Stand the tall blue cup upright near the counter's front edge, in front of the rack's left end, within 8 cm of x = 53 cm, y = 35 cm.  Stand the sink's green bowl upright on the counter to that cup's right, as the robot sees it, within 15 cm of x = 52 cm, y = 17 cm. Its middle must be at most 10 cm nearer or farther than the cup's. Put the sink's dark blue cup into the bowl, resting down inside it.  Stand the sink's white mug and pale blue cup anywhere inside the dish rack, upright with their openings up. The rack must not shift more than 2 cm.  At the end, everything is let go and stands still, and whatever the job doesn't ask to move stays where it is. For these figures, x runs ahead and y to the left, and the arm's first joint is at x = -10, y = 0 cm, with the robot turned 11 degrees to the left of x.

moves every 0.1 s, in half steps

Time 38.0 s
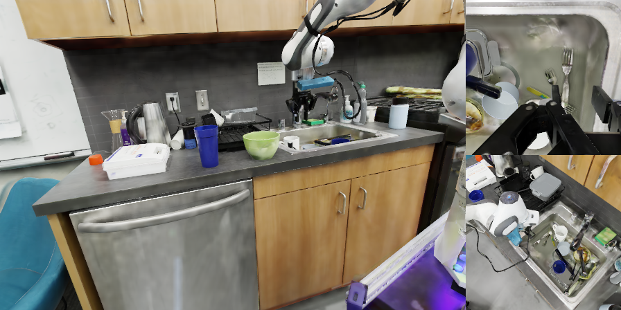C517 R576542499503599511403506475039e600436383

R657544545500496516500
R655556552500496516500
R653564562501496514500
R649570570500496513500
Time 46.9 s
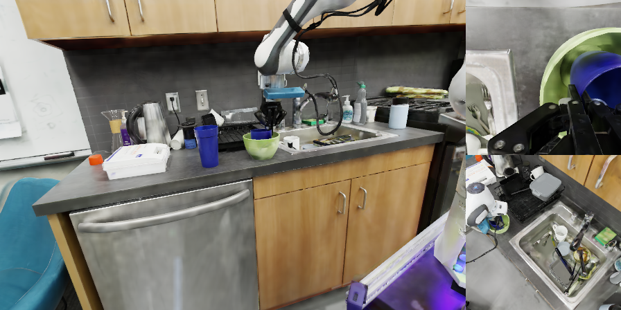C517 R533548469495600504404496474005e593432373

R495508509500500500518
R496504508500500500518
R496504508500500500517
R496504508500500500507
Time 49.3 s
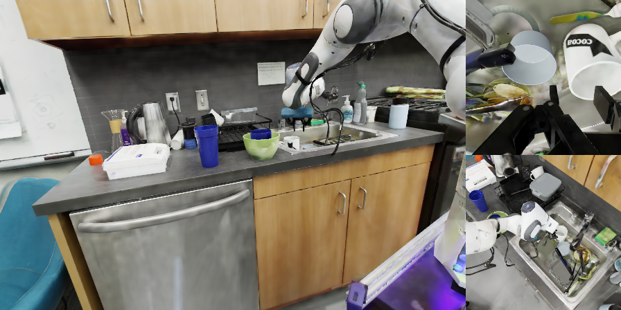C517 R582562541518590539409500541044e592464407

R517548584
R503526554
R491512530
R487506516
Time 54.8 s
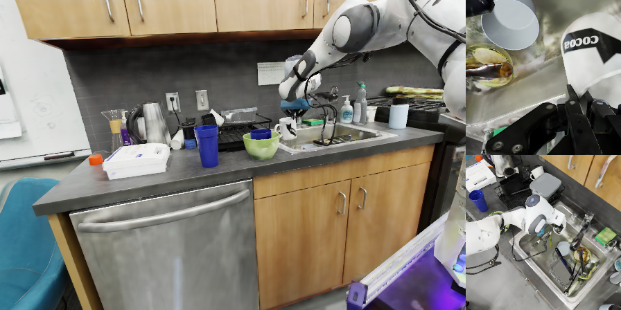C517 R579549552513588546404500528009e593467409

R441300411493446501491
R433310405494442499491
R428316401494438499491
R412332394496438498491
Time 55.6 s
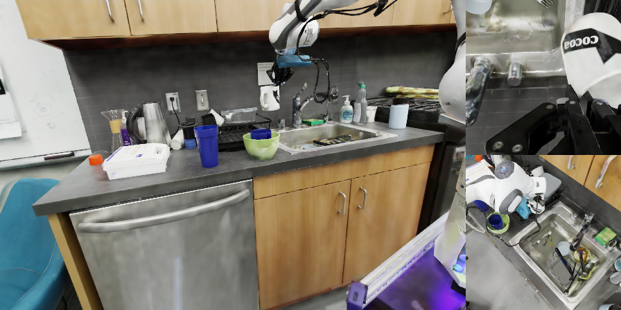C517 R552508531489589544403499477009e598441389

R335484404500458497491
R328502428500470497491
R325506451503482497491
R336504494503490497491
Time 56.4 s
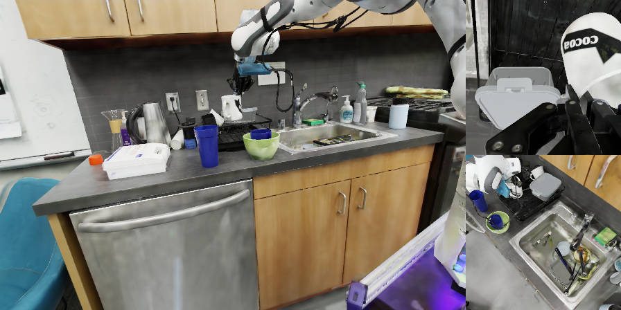C517 R505514518480590538409498458009e583450393

R476474553506504498491
R492468538506504498491
R499464524506504498491
R498464517507502497491
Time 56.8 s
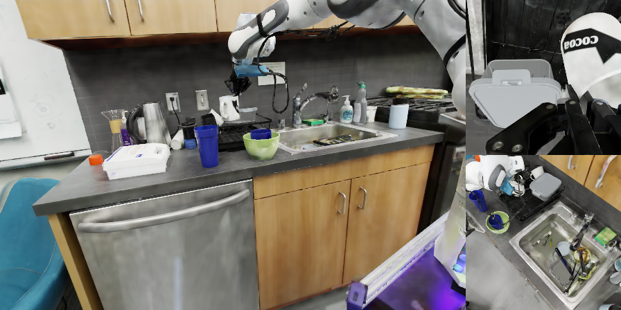C517 R502514524480590539409498459009e580456398

R499466511507502497491
R498474507506502498491
R498484504
R501494502
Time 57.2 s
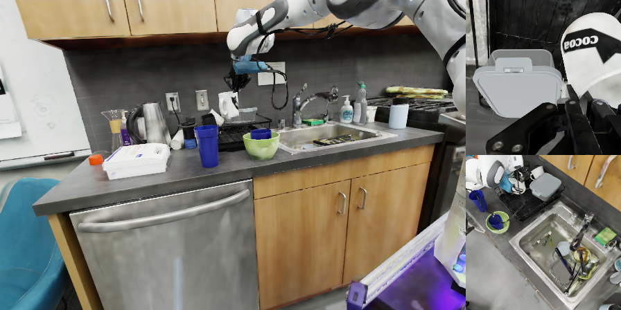C517 R502511525481589541409500459009e580457398

hold
R503504500
hold
hold
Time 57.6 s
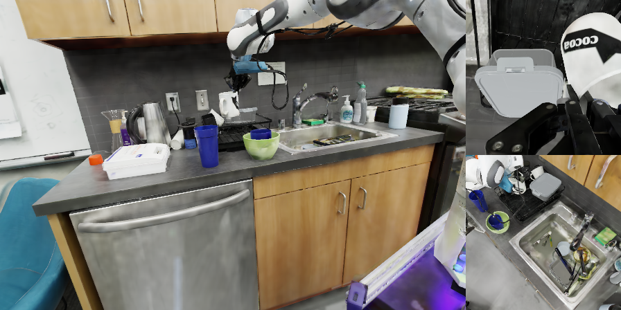C517 R502511525482589541409500460009e580457398

hold
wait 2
R497528500493500503491
R497556500485500507491
R497588500483498508491
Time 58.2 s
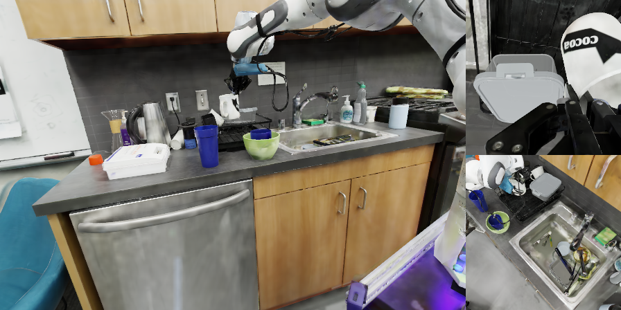C517 R503515525482590539408500460009e579458398

R494606502485498510491
R491600502490498510491
R487586503496496511491
R486566499498496510491
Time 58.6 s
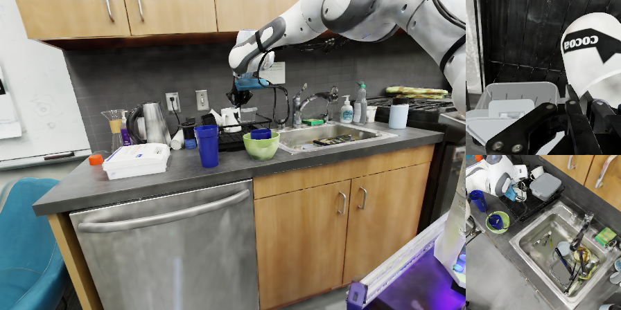C517 R503531526482592535408498461009e579463402

R489550496498496510491
R492526496499496508491
R492510496499496508491
R495504494499498508523
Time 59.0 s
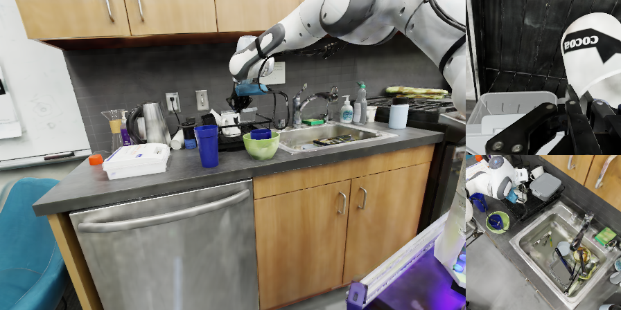C517 R502535526482592536408497461009e579465402

R495502494498498507523
R495502494498498507522
R497504490497498505513
R500476490497498505500
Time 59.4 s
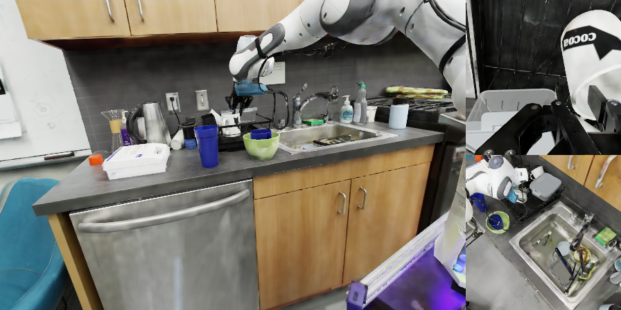C517 R502534526481591536408497460032e579464402

R504448489497498505500
R531426490495498507500
R558416486494496505500
R610442493491502502500
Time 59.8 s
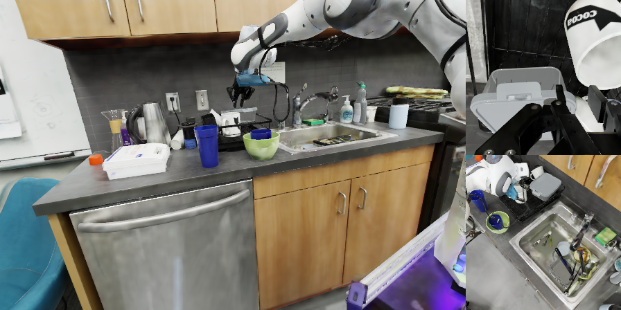C517 R506522529480590539408496462032e581461401

R650472497490506498500
R674516506491514495507
R682548512491520492507
R676582517492526491507
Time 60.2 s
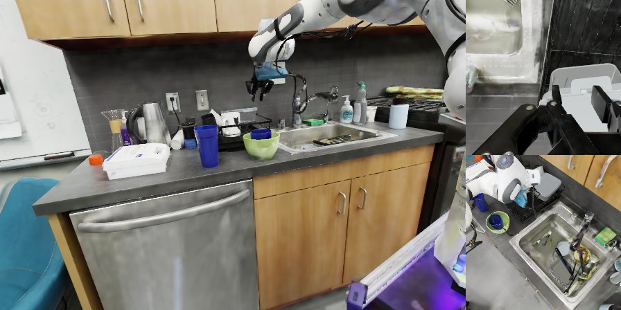C517 R532520535487591539404499472039e589455400

R665602523495532491500
R650624523497536493500
R640638523500540490500
R629652527501540489500
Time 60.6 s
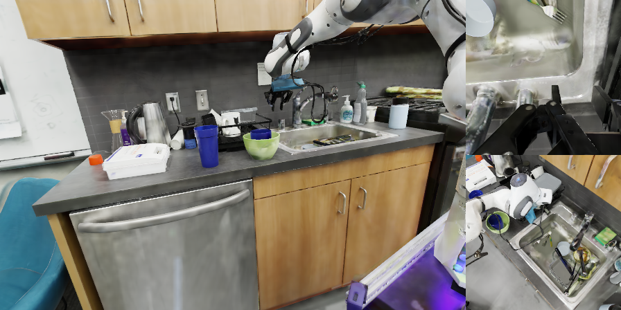C517 R556536540500592539400504491040e592457402

R624662529501540489500
R618666531502536490500
R616666532502534490500
R610658534502526493500
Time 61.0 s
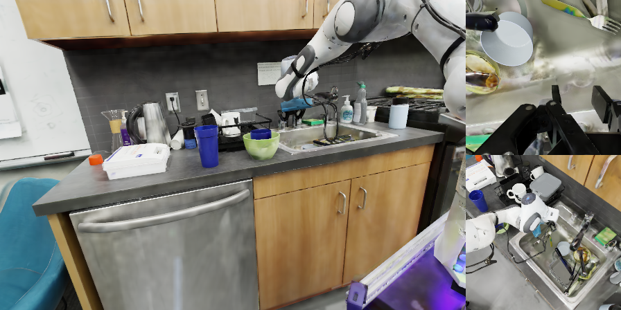C517 R575558543513592538401510510040e593466408

R605650538503518495500
R583624536503510497500
R568602533
R542564523
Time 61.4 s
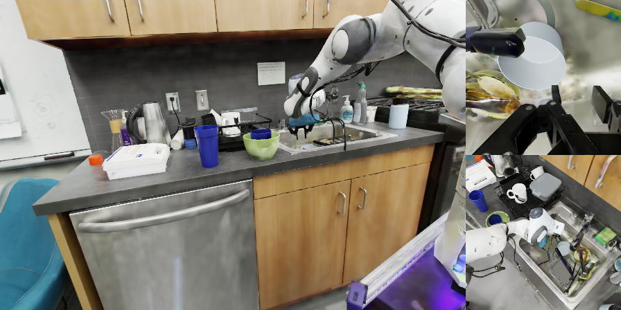C517 R587574546518591537402512517040e594475413

R522536518
R509520511
R503514507
R504516502
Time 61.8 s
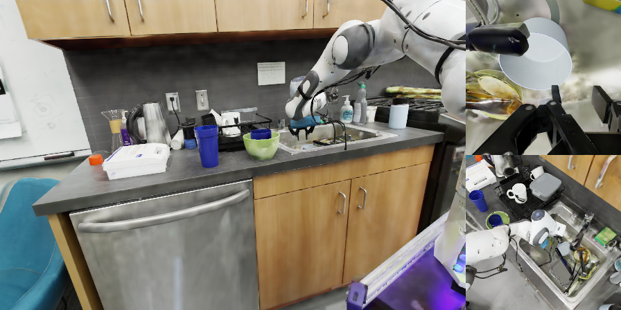C517 R589577549518591538402512517040e595479414

R506518501
R504520499
R504514502
R503508503
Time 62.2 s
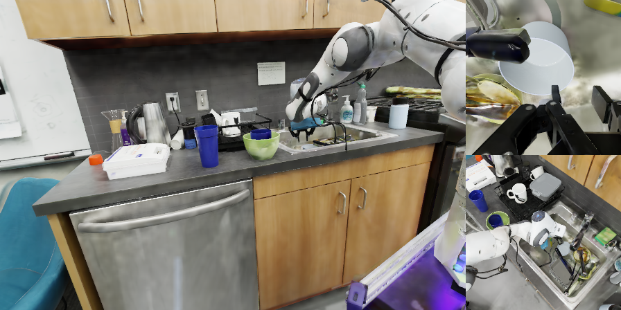C517 R590579548518591538402512517040e595480415

hold
hold
R496496498
R496498498
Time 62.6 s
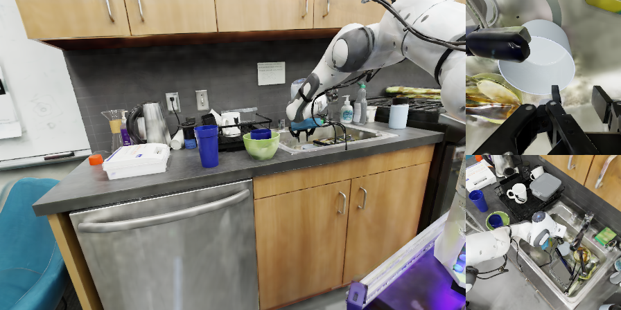C517 R590579549517591538402511517040e596480415

R497498497
hold
hold
hold
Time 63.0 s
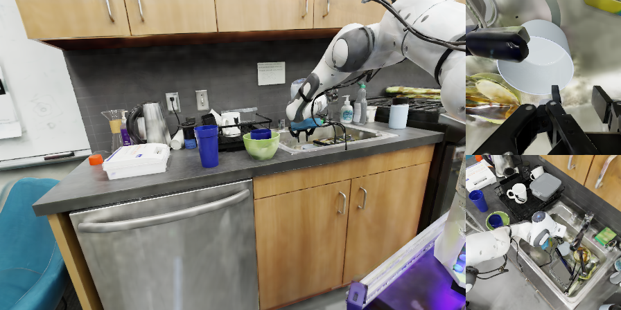C517 R589579549517591538402511517040e596481415

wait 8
R503520503
R505544509
R505562509
R503578510
R501578514
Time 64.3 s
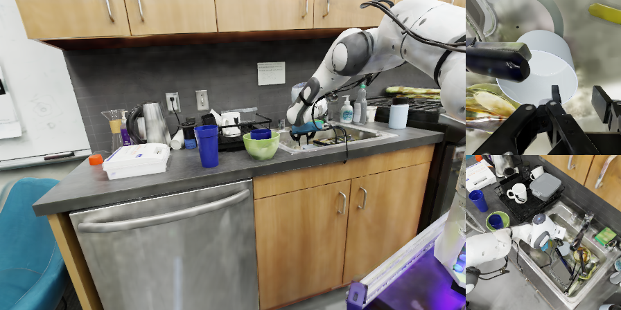C517 R590584548517591537402512517040e596483416

R498576517
R498552520
R498530520
R498512520504500502460
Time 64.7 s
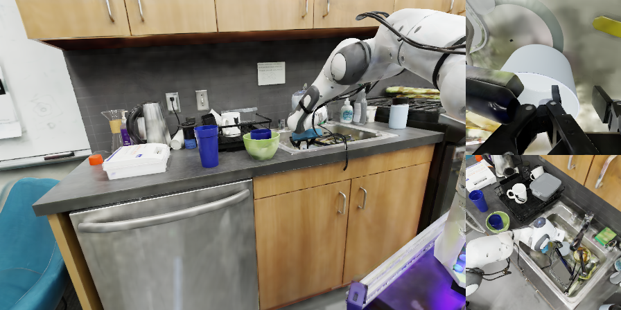C517 R591592548517591537402512516038e596489417

R497500518503502500460
R497502515503502500463
R497506513503500500473
R498510510501502502482
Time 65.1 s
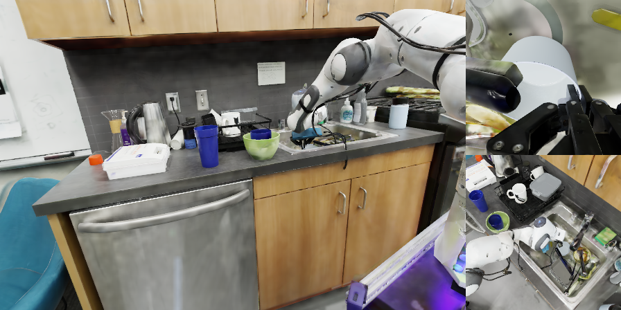C517 R590591549517591538402511516007e596489417

R499510508500502500492
R499508511500502500493
R497506515500502500493
R495502517
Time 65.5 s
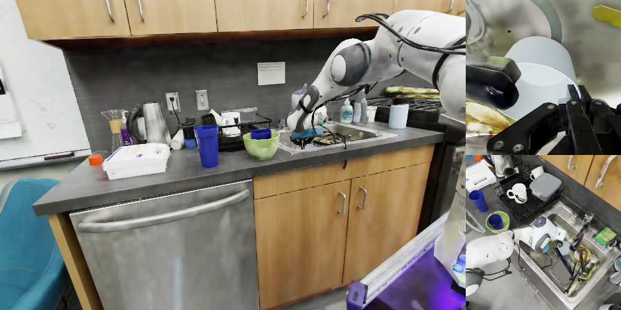C517 R590591550517591538402511516007e596490417

R497500515
R496482514500500500493
R494464512498496501493
R481434521497490500493
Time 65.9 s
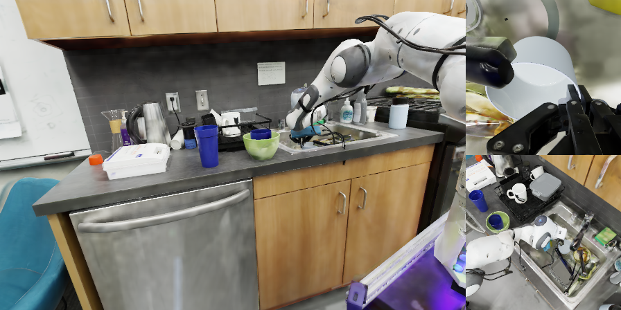C517 R590589552516590540402511516007e596490417

R470408527496486501493
R441378532494478499493
R416360537494472499493
R397354509494464499493
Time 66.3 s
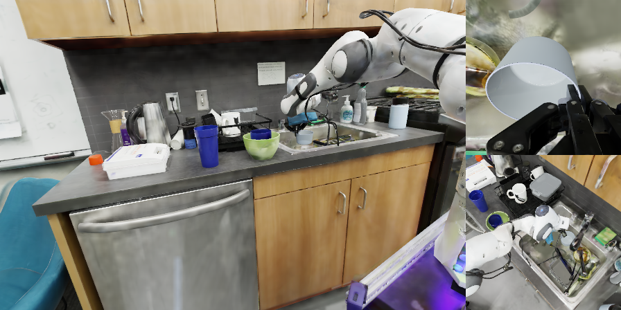C517 R581570558512590542401511503007e596487417

R388356482496460501493
R392364443494458499493
R400368408493456498493
R406376378490456498493
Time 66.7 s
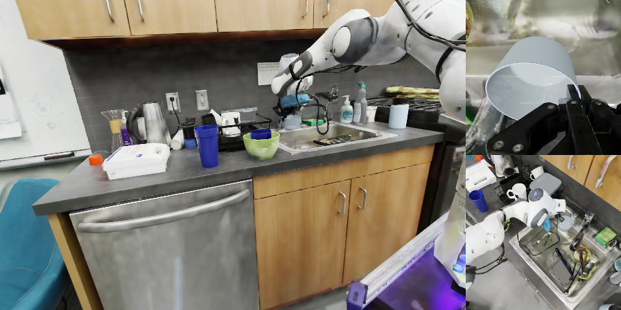C517 R564548556502589545402511482007e594475412

R411378358490458498493
R414384346493462498493
R416392342493464498493
R407406344494474499493
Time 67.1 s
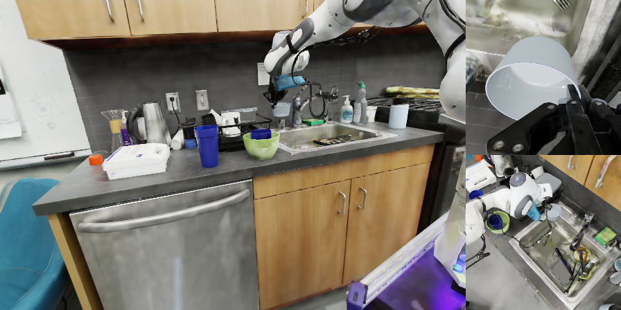C517 R548528539494590543408512462007e594455401

R399416350494482499493
R381444365496490498493
R365466378496498498493
R365502388493504498493
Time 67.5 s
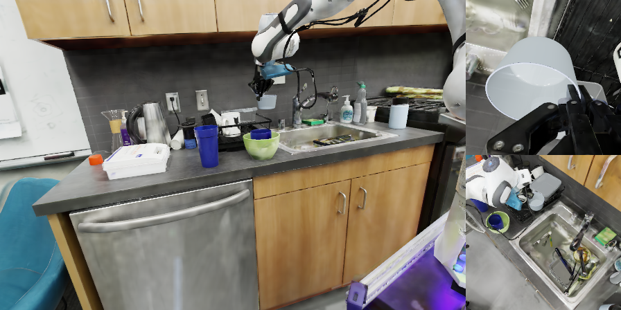C517 R526517522489590542412511454007e591444391

R374526401495506497493
R412536422496508495493
R444536440498510494493
R484524467499510496493
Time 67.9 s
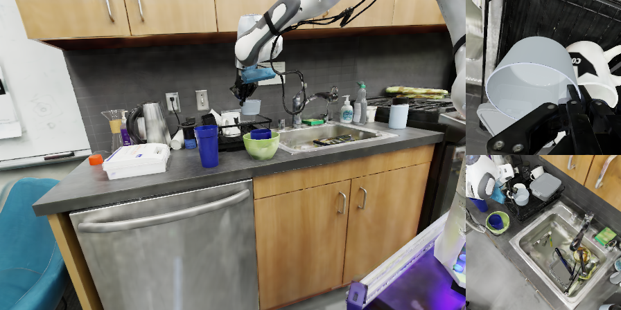C517 R509521510488591540412510453007e585444388

R507514487499510496493
R520508499502510496493
R523504502502508496493
R518504501502508496493
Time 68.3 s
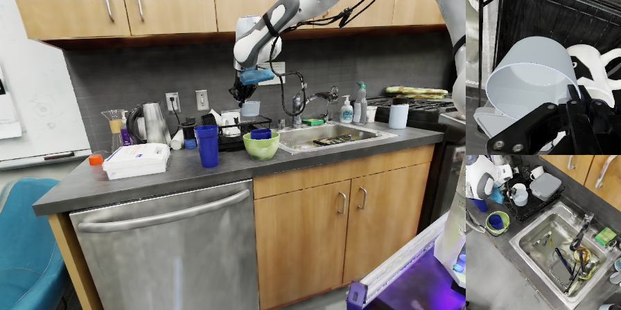C517 R508522508489591540412510454007e584444387

R514504499500508497493
R513502497500506497493
R509500495
R506498495
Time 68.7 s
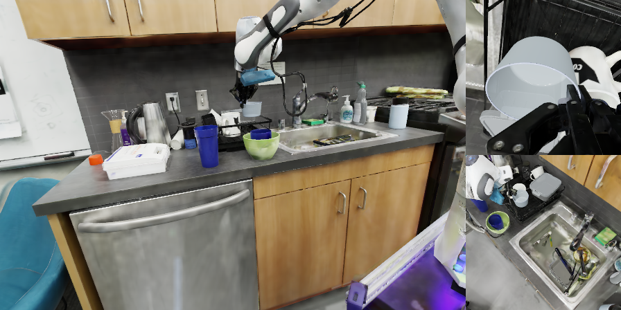C517 R510523508491591541411511456007e584444387

R502498496
hold
hold
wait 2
R503528500497500500493
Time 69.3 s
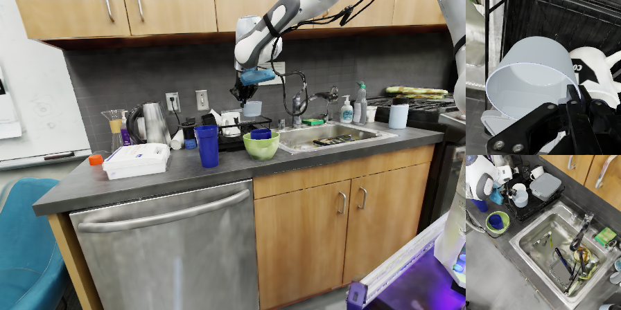C517 R510523508492591541411511456007e584443387

R503554500495498497493
R501584502493498498493
R497604505
R492604512
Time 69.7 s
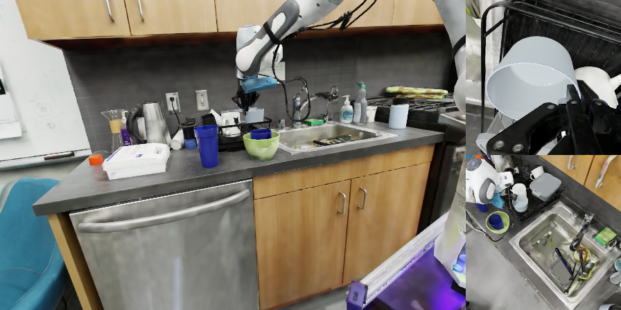C517 R512533506494593537411512456007e583445388

R487596516
R485576517504498505493
R484560515504498505493
R484536515504500505493
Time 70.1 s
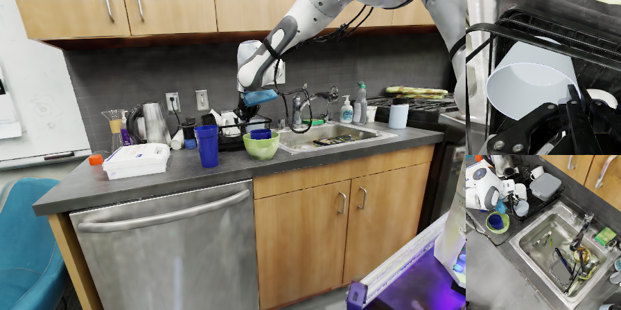C517 R512544506495593536411512456007e582448391

R484520515505500506493
R484508515505500506517
R487502516505498506517
R487502516504498505517
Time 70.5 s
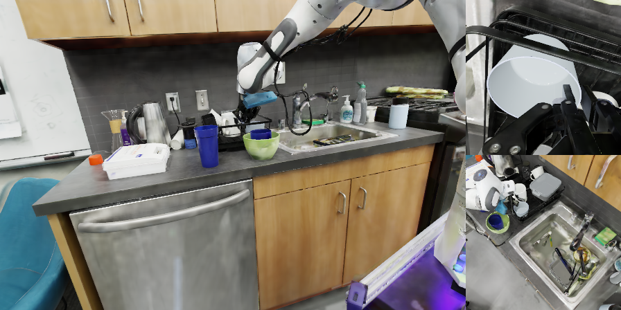C517 R512545506494593537411512456020e582449391

R489502514504498505508
R489476512
R489450512
R494406499
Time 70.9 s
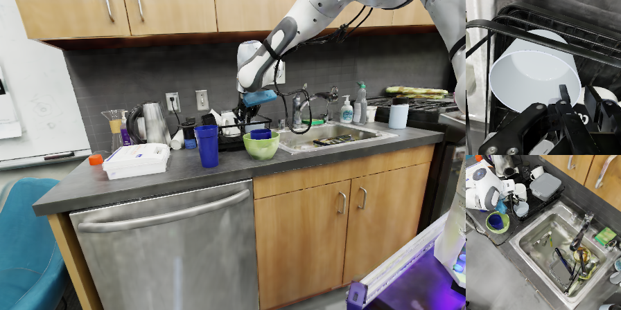C517 R511543507494593537411512456024e582448391

R502370483
R518352449498498501518
R530348419497498503518
R541374395495496504532
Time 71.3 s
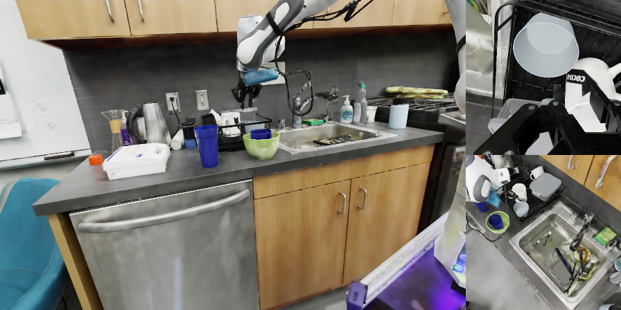C517 R514520503494591541410513458040e586439382

R554402382494494502522
R556438404494494502515
R552460430494494502506
R533484458494494502500
